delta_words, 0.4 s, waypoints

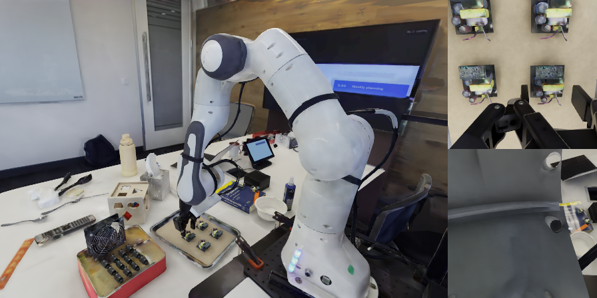R -110 625 715, 0 100 0, -59 0 -81, 51. Camera 664, 2 35 94, 100 -6 0

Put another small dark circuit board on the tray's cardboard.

R right 109 up 59 away 113 ccw 9 open 6
